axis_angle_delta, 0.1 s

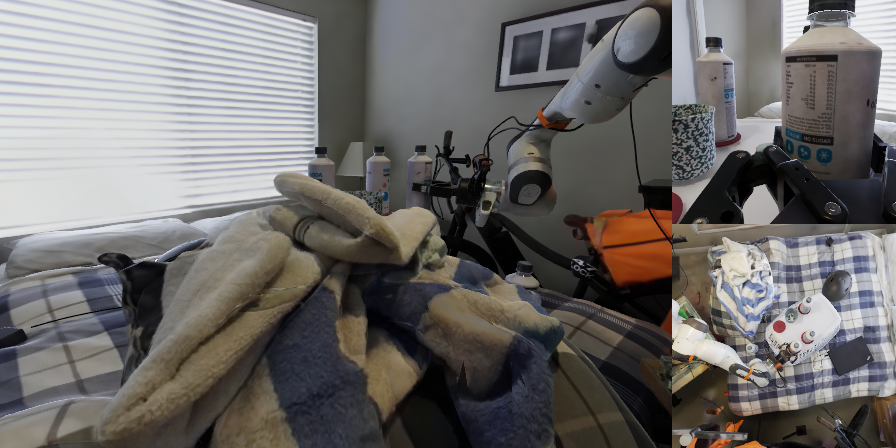R 540 -590 342, 99 5 9, 5 -100 0, 66. Camera 439 432 479, 30 -92 -24, -95 -31 1

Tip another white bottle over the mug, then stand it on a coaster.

position: 0.1 -0.3 -0.1; rotation: 0.60 -0.05 -0.80 0.3; gripper: 2.6
